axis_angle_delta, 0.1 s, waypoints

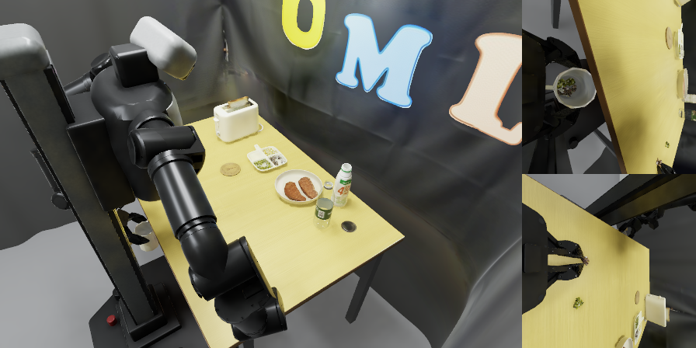R 98 -243 10, 0 84 -54, 100 -1 0, 11. L -62 132 -85, 66 -24 -71, -34 -94 1, 80. Camera -121 -832 962, 41 64 -65, 85 -53 0

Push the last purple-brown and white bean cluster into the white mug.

right position: 0.1 2.8 0.0; rotation: -0.12 -0.11 0.99 2.1; gripper: 1.1
left position: -0.1 -0.1 0.0; rotation: -0.27 0.02 0.96 0.1; gripper: 3.9
